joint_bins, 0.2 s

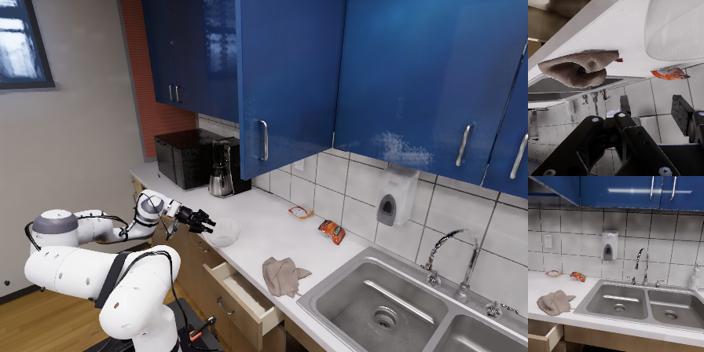R joints -49 -82 102 -114 20 121 97, 415 381 342, 64 -62 -45, 74 66 13, 44. Camera -136 -599 1048, 62 69 -38, 75 -67 0

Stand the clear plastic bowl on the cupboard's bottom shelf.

127 131 129 128 124 128 131 130
